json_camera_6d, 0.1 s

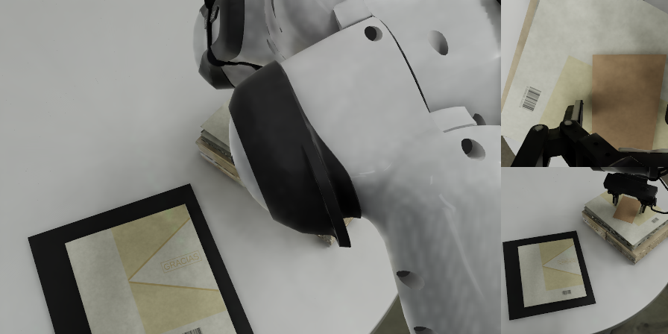R 69 -62 1160, 0 55 84, -97 -21 14, 80. Camera 1032, 0 -55 -84
{"arm": {"position": [0.069, -0.062, 1.160], "rotation": [-0.252, 0.810, -0.530, -0.968, -0.213, 0.135], "gripper": 0.080}}

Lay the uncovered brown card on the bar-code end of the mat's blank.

{"arm": {"position": [0.069, -0.062, 1.165], "rotation": [-0.244, 0.809, -0.535, -0.970, -0.205, 0.132], "gripper": 0.079}}
